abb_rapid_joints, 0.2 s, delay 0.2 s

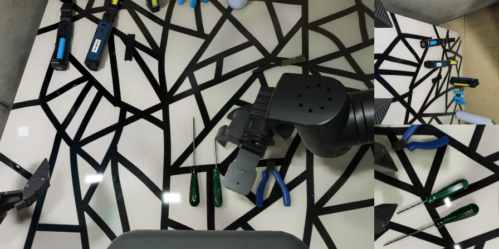R joints -100 -45 129 -132 4 22 60, 294 -110 65, -1 0 -100, 40 92 0, 56. L joints 62 9 49 -155 30 36 -31, 270 338 171, 80 -22 -56, -27 -96 -1, 108. Camera 145 2 846, 25 1 -97, 0 -100 -1
T_ROB_R: MoveAbsJ [-100.4,-44.9,128.5,-132.2,4.2,21.9,60.5], vmax, fine, tool0;
T_ROB_R: g_MoveTo 56.2;
T_ROB_L: MoveAbsJ [61.6,9.0,48.8,-155.2,29.7,36.3,-31.4], vmax, fine, tool0;
T_ROB_L: g_MoveTo 107.8;

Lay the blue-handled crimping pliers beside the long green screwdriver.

T_ROB_R: MoveAbsJ [-101.7,-52.6,129.2,-127.2,1.9,20.2,60.0], vmax, fine, tool0;
T_ROB_R: g_MoveTo 64.1;
